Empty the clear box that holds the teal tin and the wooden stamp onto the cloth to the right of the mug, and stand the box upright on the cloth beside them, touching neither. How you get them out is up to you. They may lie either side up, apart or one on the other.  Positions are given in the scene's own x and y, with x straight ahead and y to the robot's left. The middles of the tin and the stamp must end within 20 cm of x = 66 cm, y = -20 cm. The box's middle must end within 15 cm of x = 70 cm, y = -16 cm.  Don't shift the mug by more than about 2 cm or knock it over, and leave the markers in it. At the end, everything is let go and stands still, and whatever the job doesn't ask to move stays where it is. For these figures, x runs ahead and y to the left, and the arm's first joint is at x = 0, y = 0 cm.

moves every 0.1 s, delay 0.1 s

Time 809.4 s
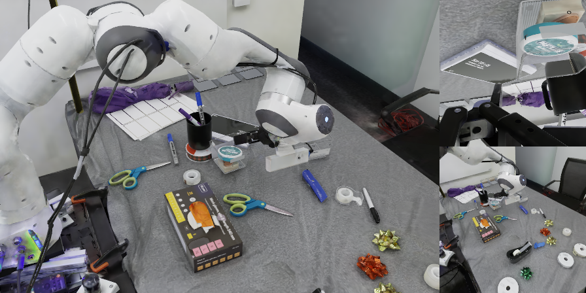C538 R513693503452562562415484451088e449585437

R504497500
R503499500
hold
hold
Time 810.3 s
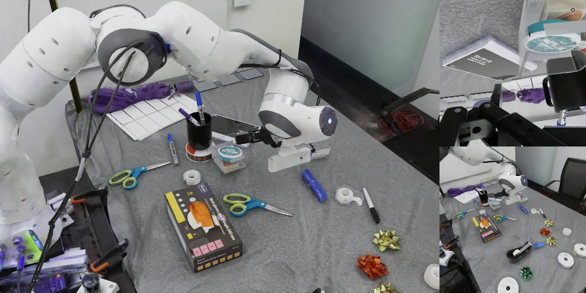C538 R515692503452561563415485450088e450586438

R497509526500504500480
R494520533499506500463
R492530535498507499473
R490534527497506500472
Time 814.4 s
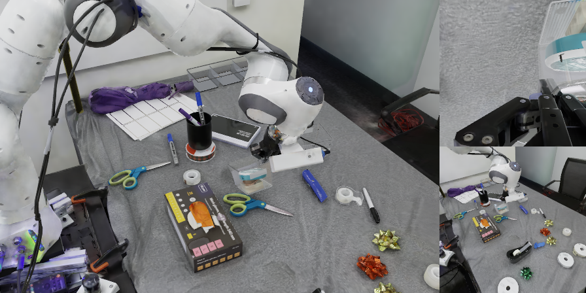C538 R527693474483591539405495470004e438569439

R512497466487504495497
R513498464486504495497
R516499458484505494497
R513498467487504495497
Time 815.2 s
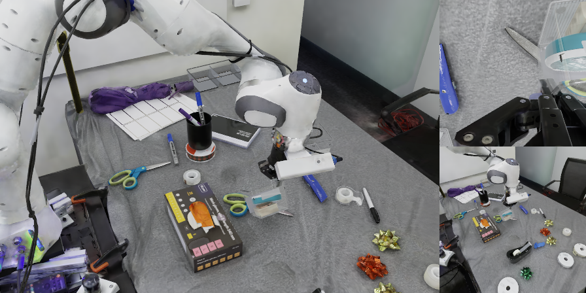C538 R534694451497599515403500477004e436567440

R515502470486504495497
R517505466484504494497
R518506465483504494497
R521511461480504492497
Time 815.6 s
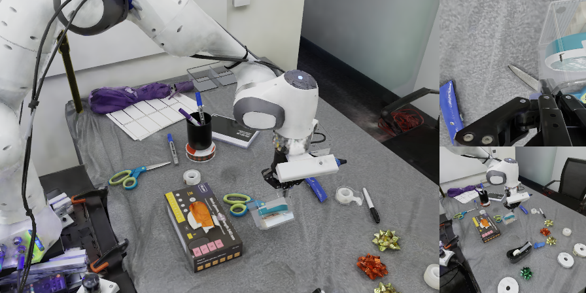C538 R537695441503600503402503480004e435568442

R521514462479504492497
R519513469481503493497
R518515475481503493497
R518514479480503493497
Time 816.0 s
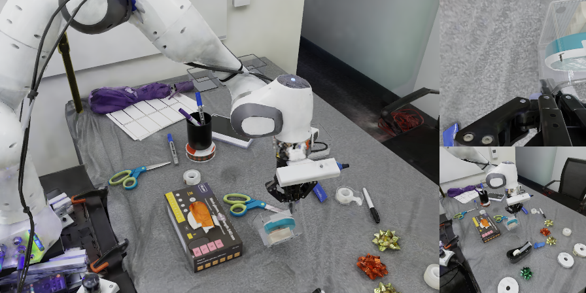C538 R540698431509599486402507482004e436571447

R518513482481502493497
R515513491482501493497
R513512497483501493497
R511511501485501494497
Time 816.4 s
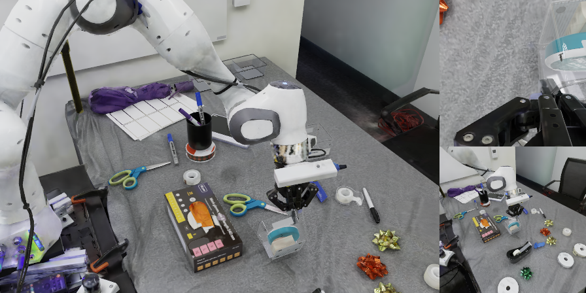C538 R542702427514594471402509483004e436576455

R510509503486500494497
R510508503487500495497
R510505503485500494497
R510503503483500493497
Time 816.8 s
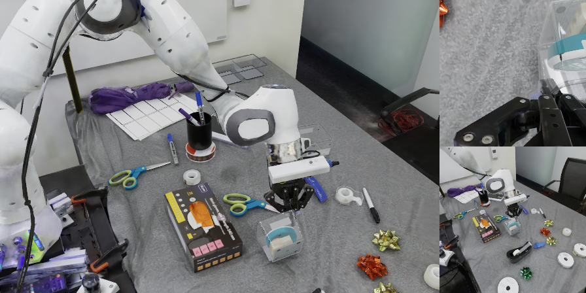C538 R541705428517590461402511482004e434581463

R510501503485499493497
R511501503489499494497
R511500501492499496497
R512498498495499497497
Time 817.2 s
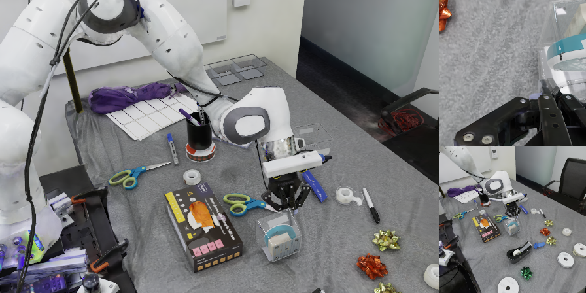C538 R541707430521585452403513481004e432585469

R512496498496500497497
R512496499497500498497
R511498502497499498497
R509500503
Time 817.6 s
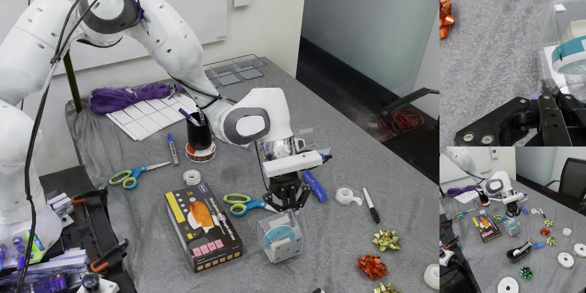C538 R542705428522584450403514480004e432586470

R506501503
R504501501
R501501500
hold
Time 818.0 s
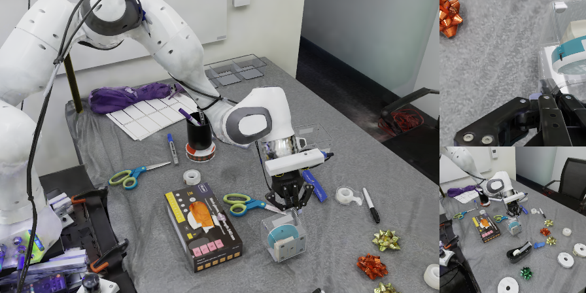C538 R544706429524583449403515479004e432587470

hold
hold
R499499500
R498499501
R498499501
R498499501
R498499501
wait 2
R498500502496501499497
R497501504492501498497
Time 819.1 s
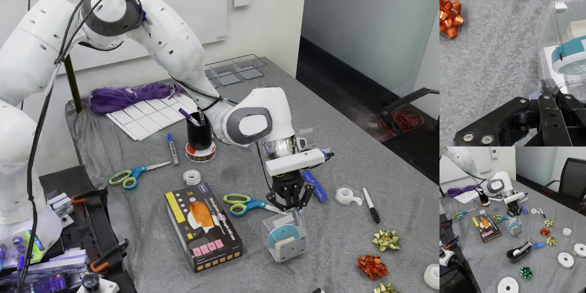C538 R544706429524583449403515479004e431588472

R497502505489500496497
R498504505487500495497
R498505503486500495497
R499504501486500495497
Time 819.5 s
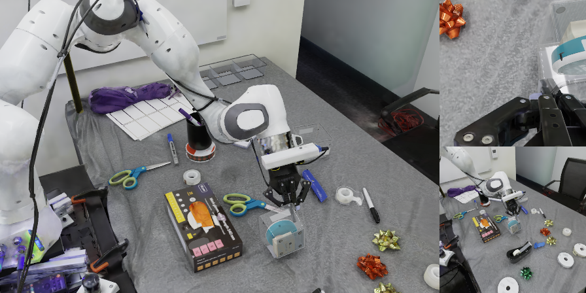C538 R542705432526577441404516479004e428592477

R501503499486500495497
R503502499487500495497
R505501499488500496497
R505500500489499496497
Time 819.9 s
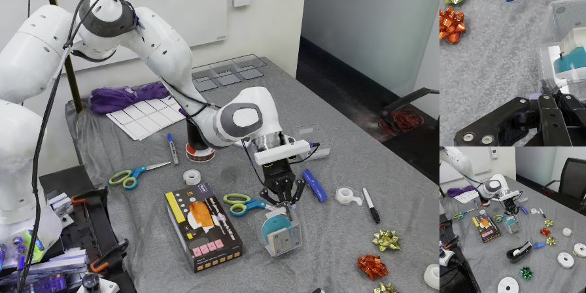C538 R541706433529568433404517477004e424598483

R506500498489499496497
R506500496490500496497
R508501489491500497497
R510502482492500497497
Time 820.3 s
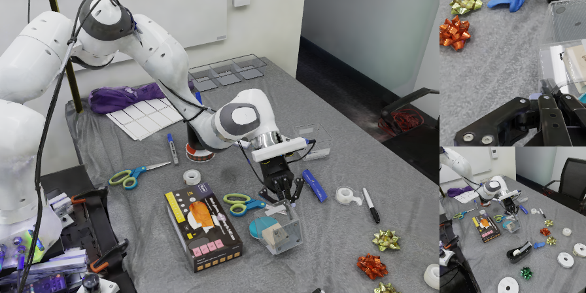C538 R542705433531561427405519475004e422604486

R513502474492500497497
R515502468492500497497
R517503467493499497497
R518504468494499497497
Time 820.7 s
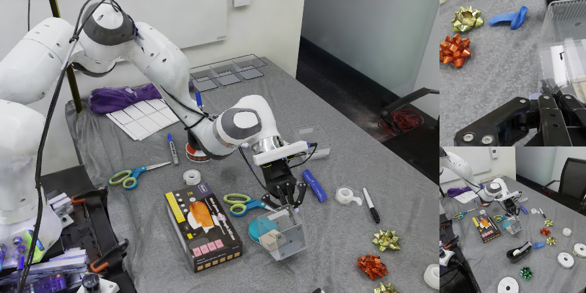C538 R543704425531555423405519475004e422608487

R517505475495498498497
R516505479497498498497
R515504484498498498497
R514503486
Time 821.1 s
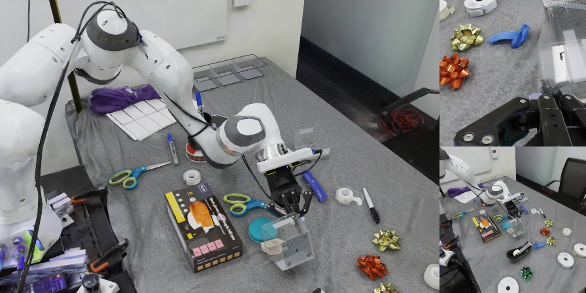C538 R546703418532551420405519474004e424612486

R513503488
R511504491
R511501491
R511498491
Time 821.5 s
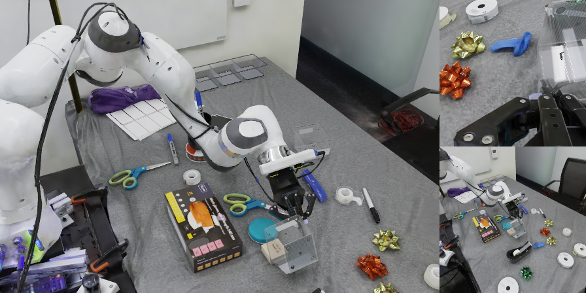C538 R547702416532550420405520474004e425613486

R510499492
R508502494
R506505496
R506506497501497501497
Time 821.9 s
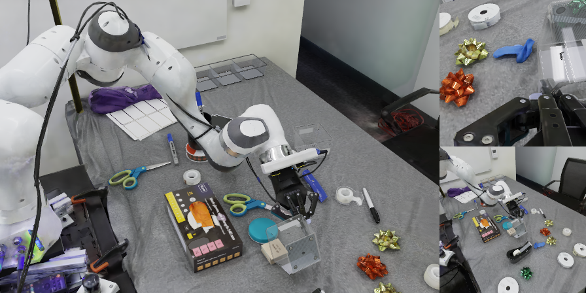C538 R548700415533549419406521474004e426612485

R506506497501497501497
R505507497501498501497
R504507497
R502506498
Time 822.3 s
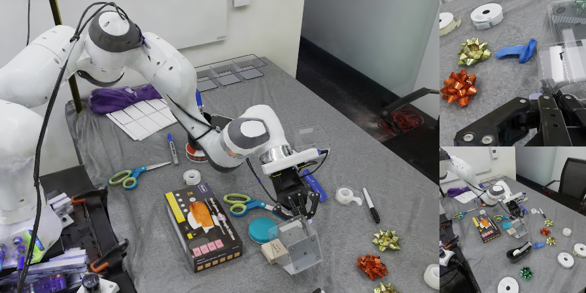C538 R549701414534549420406521473004e426613485

R502505500
R501503502
R501502502
R501501502
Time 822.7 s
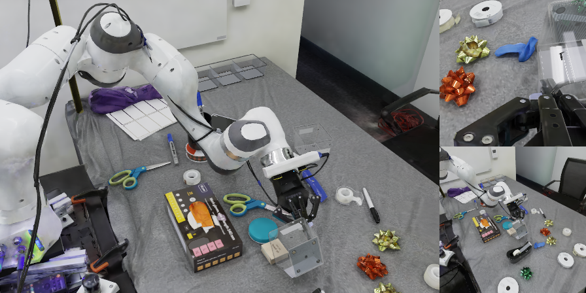C538 R550702414534550420406520473004e427613484

hold
hold
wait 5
R500488503508501503497
R502477506515502506497
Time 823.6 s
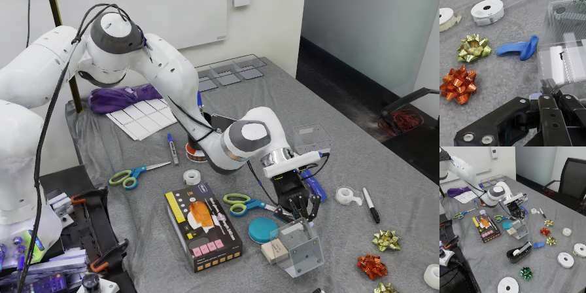C538 R550702414534550421406520472004e428610483

R504470510523504508497
R505468515529506509497
R506473521532508510497
R506478526532509510497
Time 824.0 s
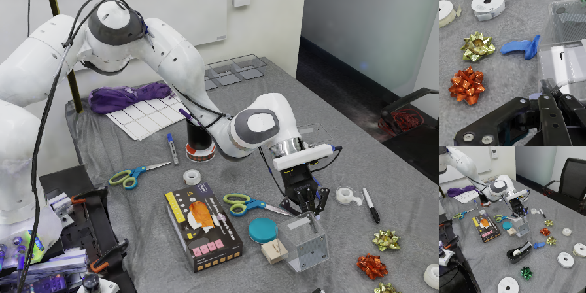C538 R554694415527566430404518479004e432599476

R508486531532510509497
R509492533530510508497
R511494534529510507497
R512494534528510507497
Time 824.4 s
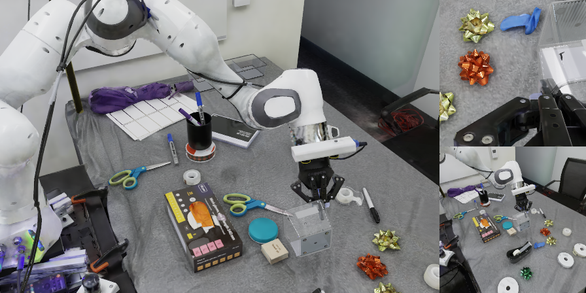C538 R558689421515585450401515495004e438587463

R513494534528511506497
R514494533527511505497
R515496533527511504497
R515498533527511504497
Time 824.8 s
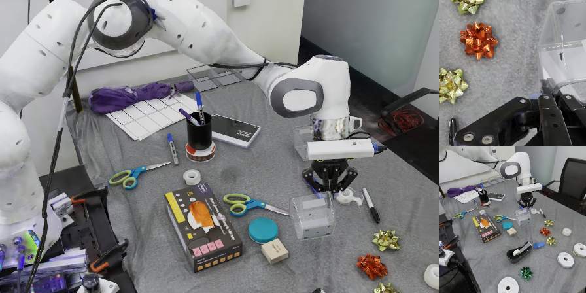C538 R563685428507596473401510510004e444586452

R514502533527511503497
R514504533526510502497
R514508531526510502497
R513511531526510501497
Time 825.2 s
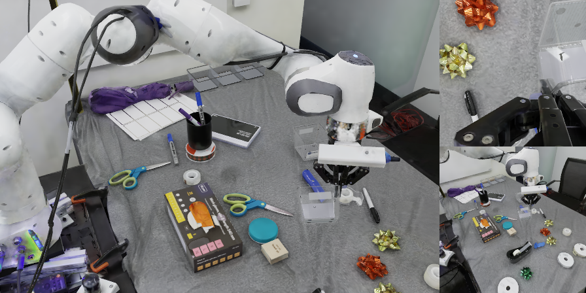C538 R568683435505600499403505523004e449587442

R512515529526509501497
R511519527526509500497
R509522524526508499497
R508525522526507499497
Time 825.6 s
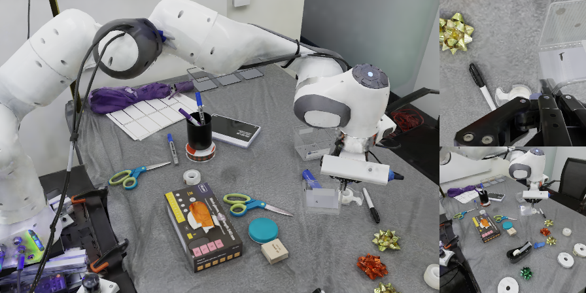C538 R572683440508597525406499533004e452589434

R507528519526506498497
R506530516527505497497
R504535512527504496497
R502538508527503495497
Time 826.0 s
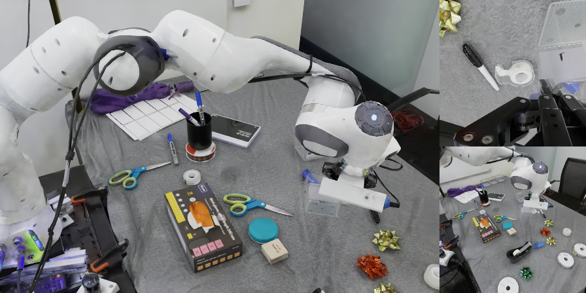C538 R574687443512586550407492537004e454592426

R499543505526502496497
R497546505526501496497
R495542507522500498497
R496537509518500498497
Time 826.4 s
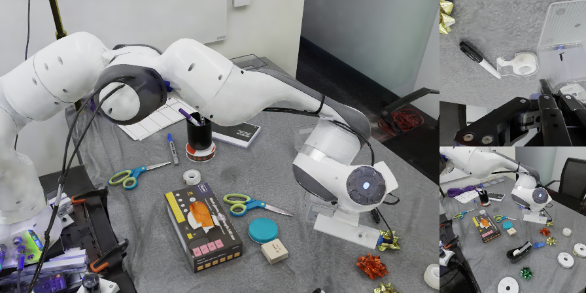C538 R575696440518570569407488536004e457598417

R498529512513500500497
R498523515509500500497
R498520517505499501497
R497519516503499502497
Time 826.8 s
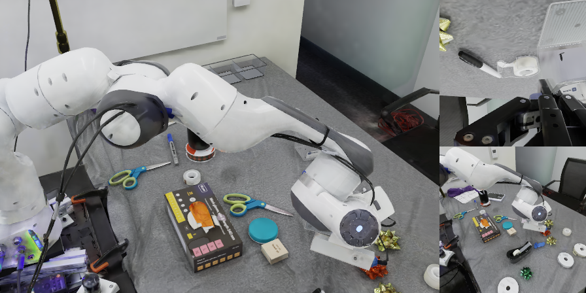C538 R575700439520562575407488535004e458604412

R496519515503499502497
R495520514502499503497
R494520513502500503516
R493520513502500503517
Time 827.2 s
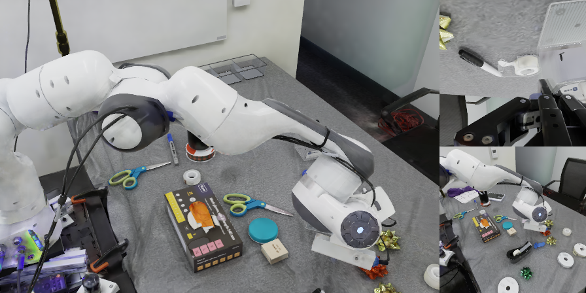C538 R576701440520562576407488535005e458606412

R493519513502500503515
R493518513502500503505
R493518513502500503500
R493519513502500503500
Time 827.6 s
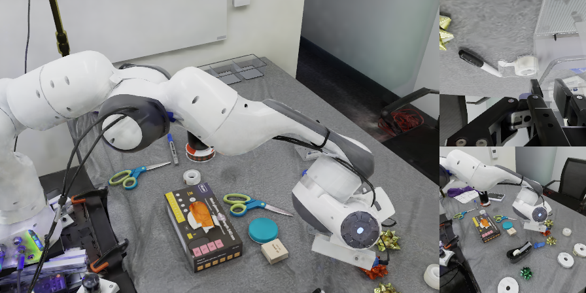C538 R576701440520562576407488535020e458606412

R494518511502500503500
R495513508
R498507505
hold
